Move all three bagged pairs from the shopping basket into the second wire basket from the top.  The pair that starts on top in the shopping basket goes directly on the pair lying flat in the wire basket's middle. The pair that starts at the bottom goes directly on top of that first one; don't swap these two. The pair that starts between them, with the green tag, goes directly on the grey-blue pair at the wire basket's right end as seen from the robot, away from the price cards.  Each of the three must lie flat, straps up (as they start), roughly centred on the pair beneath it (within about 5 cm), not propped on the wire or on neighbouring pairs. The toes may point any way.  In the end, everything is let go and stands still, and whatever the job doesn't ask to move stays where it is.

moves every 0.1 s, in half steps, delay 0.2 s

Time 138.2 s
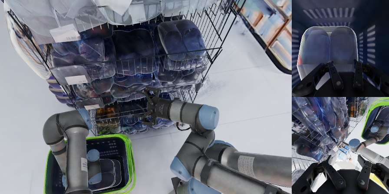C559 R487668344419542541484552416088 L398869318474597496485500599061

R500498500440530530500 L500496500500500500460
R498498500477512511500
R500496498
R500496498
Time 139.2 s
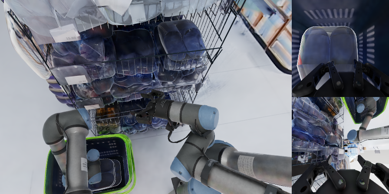C559 R487668344419541541455501411088 L398867318474597495485501599061

L504368504500494500490
L504368502500496500490
L504368502500494500490
L504368502
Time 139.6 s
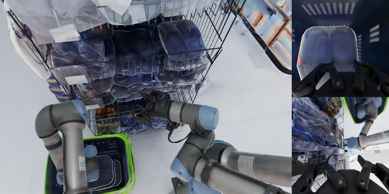C559 R487668344419541541455501411088 L399845319475597495482500598061

L504366504500494500490
L502368502
L502368502500494500490
L504368502500494500490
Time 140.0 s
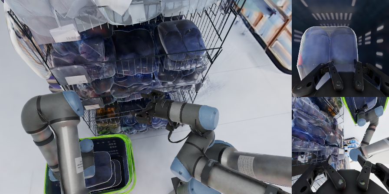C559 R487668344419541541455501411088 L400820319475597494479500598061

L506366503500494500490
L516370502500484500490
L528372503500476500490
L542390503502464500490
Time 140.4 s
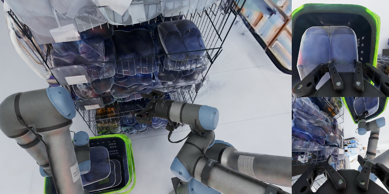C559 R487668344419541541455501411088 L400795320475597493475500597061

L550404504502458500490
L552422502500454500490
L550424506500454500490
L548430503500456500490
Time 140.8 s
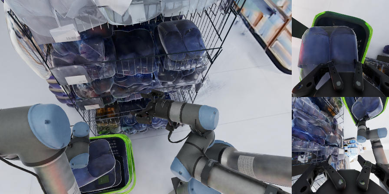C559 R487668344419541541455501411088 L408775320477597488454500589061

L548430505500454500490
L546434503500454500490
L546434505500454500490
L544436503502456500490
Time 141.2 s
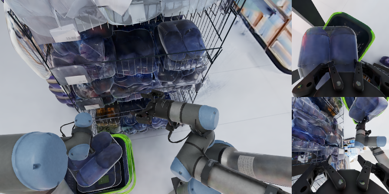C559 R487668344419541541455501411088 L417762320481596481430500572061

L544436505502454500490
L542438503500454500490
L544438505500454500490
L542440503500456500490
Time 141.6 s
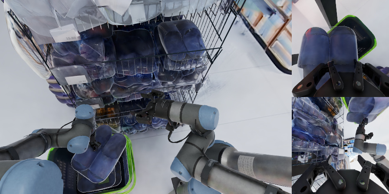C559 R487668344419541541455501411088 L425750320487597477412500548061

L542440503500454500490
L542440503500454500490
L542440505500454500490
L542440505500456500490
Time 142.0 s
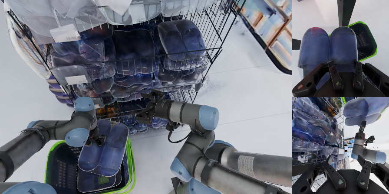C559 R487668344419541541455501411088 L432739321494596474402500521061

L542440505500454500490
L544440503500454500490
L542440503500454500490
L544438503500456500490
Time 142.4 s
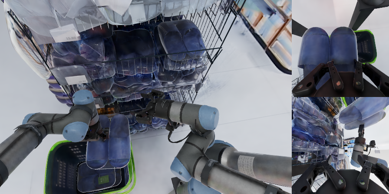C559 R487668344419541541455501411088 L440728321502596473400500491061

L544436505502454500490
L546434505502454500490
L544434505500454498490
L546432503500456498490
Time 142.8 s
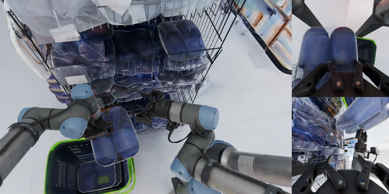C559 R487668344419541541455501411088 L448717322509597476407500463061

L548432503500454500490
L550428504500454500490
L550428506500454500490
L552424504500456500490
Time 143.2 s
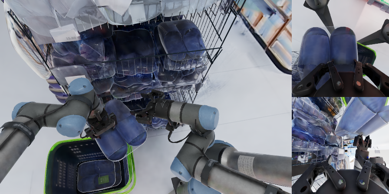C559 R487668344419541541455501411088 L456705322516597480422500437061

L554422504500454500490
L546408503500460500490
L536398504500466500490
L518390502500480500490
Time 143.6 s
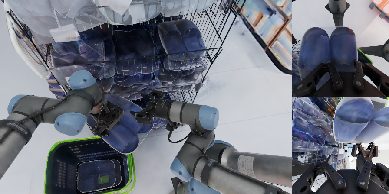C559 R487668344419541541455501411088 L466691323521597485443500418061

L508392501500486498490
L502430500500494498490
L502472502
hold
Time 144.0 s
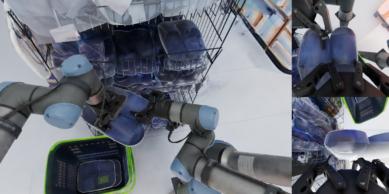C559 R487668344419541541455501411088 L469672323523597488455500411060

hold
R500498500500500500460
R502498500500500500460
R502498500500500500460
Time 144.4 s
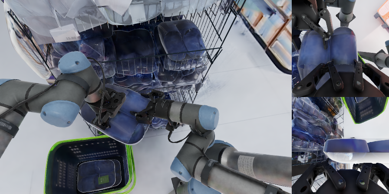C559 R487668344419541541455501411087 L469670323524596488455500411060

R502496498500500500460
R500498498500500500460
R498498498500500500460
R498498500500500502460
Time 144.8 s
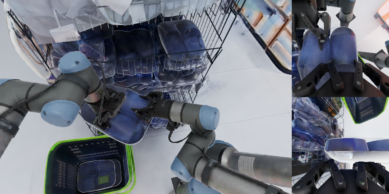C559 R488668344419542541455501411061 L469670323524596488455500410060

R498498500500500500460
hold
hold
L500498500500500500523
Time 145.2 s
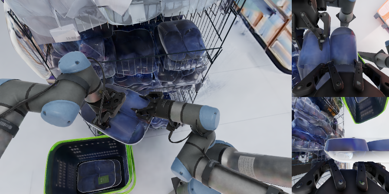C559 R488668344419542541455501411061 L469670323524596488455500410060

R498498498 L500496500500500500523
R498496498 L500486500500500500523
R498496500 L500474500500500500515
R500496502 L500466500
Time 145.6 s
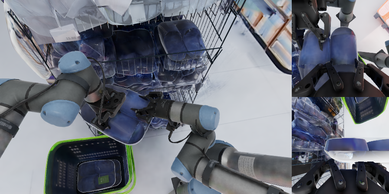C559 R488668344419542541455501411061 L469670323524596488455500410075

L500466500
R500498500 L500468500
L500468500
R500498500 L500468500
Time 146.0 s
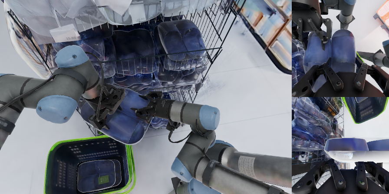C559 R488667344419542541455501411061 L469664323524596488455500411083

R500496500 L500470500
R535472514502508502490 L496438498500502500500
R569450528502516504490 L491404495500504500500
R594432541503522506490 L464390480500516500500
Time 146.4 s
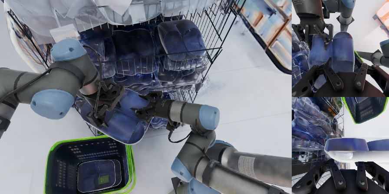C559 R488667344419542542454501411061 L469658323524596488455500411083

R592434539502522504490 L439404467500526500500
R592434539504522504490 L418416457500534500500
R592434539504522504490 L414420456500536500500
R592436539504522504490 L413422454500538500500
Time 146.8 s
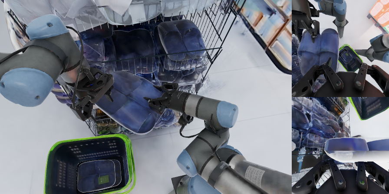C559 R504655351424539552443500418061 L461639319522596485446500416083

R592436539502522502490 L413422454502538500500
R592438539502522502490 L413422454502538500500
R592438541502522504490 L413422454500538500500
R557464527502514502490 L445452470500524500500
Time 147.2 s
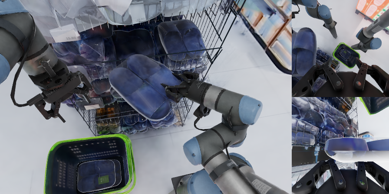C559 R521643358432536564432500427061 L445625311518596481427500432083

R523486511 L477480487500510500500
R498504500
hold
hold
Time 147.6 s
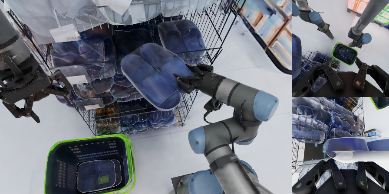C559 R530637362436534569426500432061 L436617306516596479419500442083

hold
R499500508
R496496532500506500490
R492492568502512498490
R484488603502518498490
R476488628502524498490
R464488645504528498490
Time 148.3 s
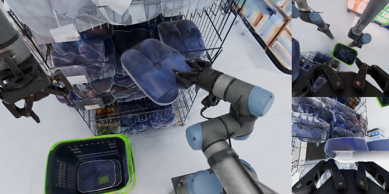C559 R530636370440534572423501436061 L436617306516596479419500442083

R453492654506530501490
R440498654508532501490
R431504647508532505490
R425512630509532505490
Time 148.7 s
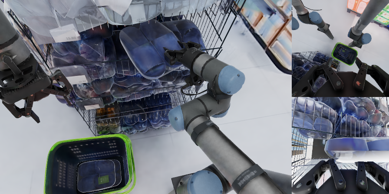C559 R523633396454532583413503451061 L436617306516596479419500442083

R425518612509530507490
R427522590509528507490
R436522569507522507490
R450522549505516507490
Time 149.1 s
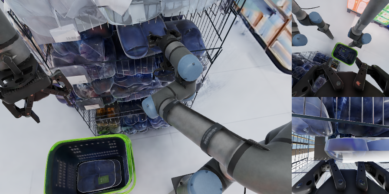C559 R510636419471525592405503469061 L436617306516596479419500442083

R467516526504510504490
R485508512502506502490
R496502504
hold
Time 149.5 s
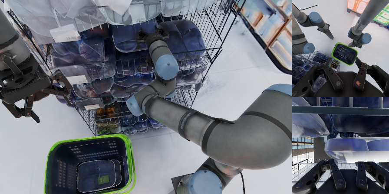C559 R501639428479521596402500479061 L436617306516596479419500442083

hold
hold
R498506502498500500490
R493516507492498497490
R488530515483498494490
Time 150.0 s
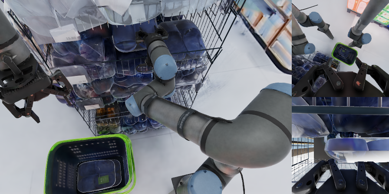C559 R501639428480521596402500479061 L436617306516596479419500442083

R486546519475498493490
R488558519467498492490
R492568515463498492490
R497570512461500492490
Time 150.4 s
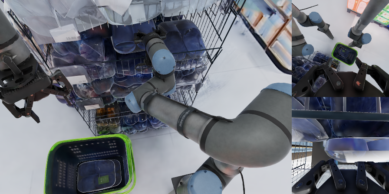C559 R499645430480533592402501478061 L436617306516596479419500442083

R500570504461502492490
R504564498463502492490
R509556493466502494490
R509544491474502495490
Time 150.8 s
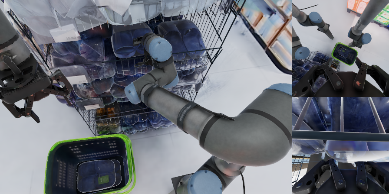C559 R498658432482556581402501478061 L436617306516596479419500442083

R507530493482502498490
R504514498492502499490
R502506500
hold
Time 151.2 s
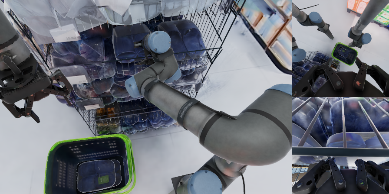C559 R499665431484568572402500479061 L436617306516596479419500442083

hold
hold
R500500500500500500523
R500500500500500500523
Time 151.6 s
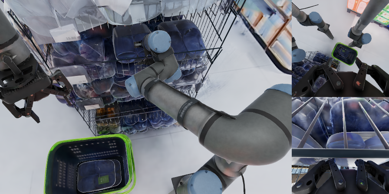C559 R500665431485568571402500479061 L436617306516596479419500442083

R500500500500500500523
R500498500500500500516
R508470469506500501500
R513444437510500501500
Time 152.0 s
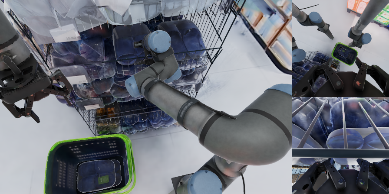C559 R500665431485568571402500479081 L436617306516596479419500442083

R520420412514500502500
R520420414514500504500
R520420414514498504500
R520420414514498504500
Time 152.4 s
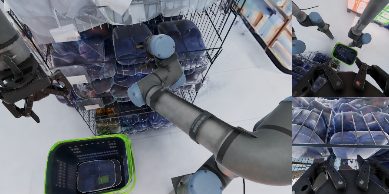C559 R502656420485564575402500480083 L436617306516596479419500442083

R520420414514500502500
R520420414514500504500
R512450445510500503500
R507478477
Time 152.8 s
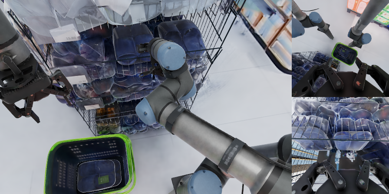C559 R505642404483557580402501479083 L436617306516596479419500442083

hold
hold
hold
R495506493498496500500
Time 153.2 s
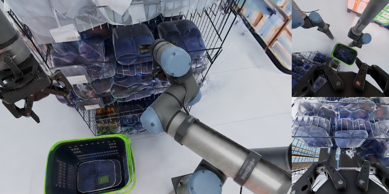C559 R506637399482554582402500479083 L436617306516596479419500442083

R481524476498486502500
R463548450498470502500
R446568422499454506500
R437580396501442506500
R436582374505436509500
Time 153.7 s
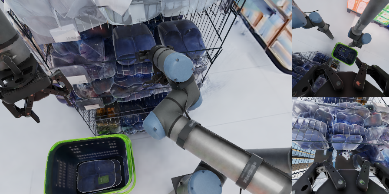C559 R502643393472555579406499467083 L436617306516596479419500442083

R442578357509432509500
R455572348511432509500
R469562350513436510500
R481548363515444510500
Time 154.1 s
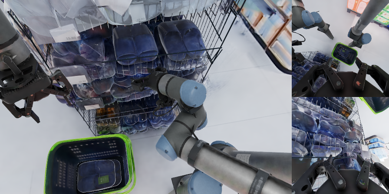C559 R490659370440551562427496432083 L436617306516596479419500442083

R490534388513456510500
R498520429509472505500
R500508468504488502500
R501500492
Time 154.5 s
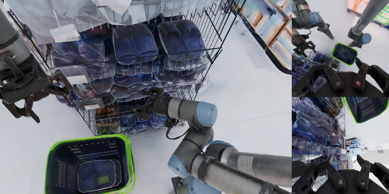C559 R487668347420542542453499411083 L436617306516596479419500442083

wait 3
L500506504
L492522517502506502500
L482546534502514502500
L472572551504524500500
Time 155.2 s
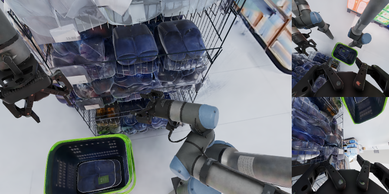C559 R487668344418541540456500410083 L436618307515596479418500442083

L465596562504530500500
L458620568506538501500
L450640569506542503500
L444658564506546501500
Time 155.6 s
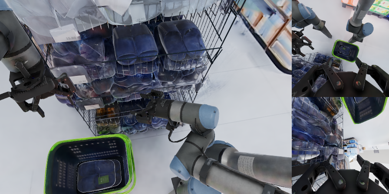C559 R487668344418541540456500410083 L431632316511597479410501456083

L442672554504550502500
L441682540502554502500
L443690522502554502500
L445692504500554502500
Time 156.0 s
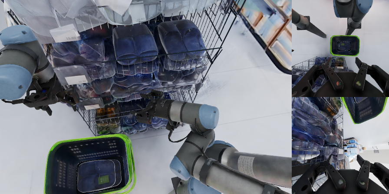C559 R487668344418541540456500410083 L421661327504598480401501485083

L449688486500554502500
L453680469498554504500
L459668453496552502500
L464654442496548504500
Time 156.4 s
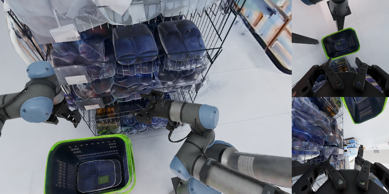C559 R487668344418541540456500410083 L411696328495598481402499520083

L471634436494544501500
L477616433494540501500
L483594436494536501500
L486574442496528502500
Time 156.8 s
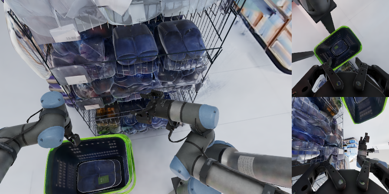C559 R487668344418541540456500410083 L405724317488597480413499549083

L491552455496520502500
L495532471498512500500
L497514488
L498504498
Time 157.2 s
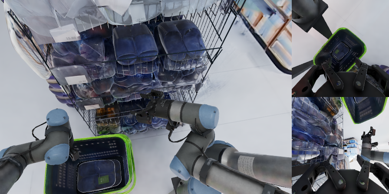C559 R487668344418541540456500410083 L403737308484597480422500563083

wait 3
L500502502
L497510508500502500500
L494524517500506500500
L491540525500512500500
